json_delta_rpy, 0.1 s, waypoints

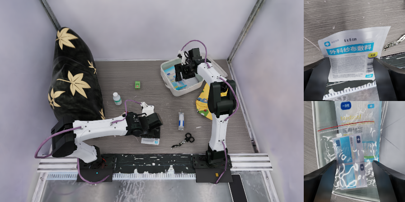R 498 -178 97, 46 39 -80, 43 -88 -18, 66. L 125 15 106, 39 -22 -89, -13 -97 18, 74. Camera -178 -10 947, 51 2 -86, 0 -100 -2

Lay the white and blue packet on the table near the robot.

{"right": {"position": {"x": 12.8, "y": 7.7, "z": -33.6}, "rotation": {"roll": -0.7, "pitch": -0.2, "yaw": 2.1}, "grip": 0.28}, "left": {"position": {"x": -10.4, "y": -25.0, "z": -80.0}, "rotation": {"roll": 9.9, "pitch": 1.6, "yaw": 1.2}, "grip": 0.38}}
